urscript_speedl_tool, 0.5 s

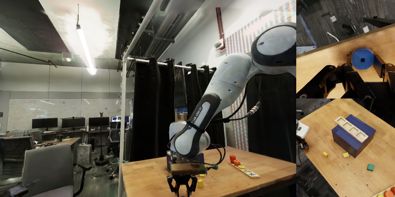R 143 383 601, 0 100 0, -100 0 4, 37. Camera 395, 1 -14 99, 100 4 0

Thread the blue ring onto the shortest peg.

speedl(in_tool([-0.010, -0.122, -0.112, 0.00, 0.00, 0.00]), a=5)
rq_move(255)
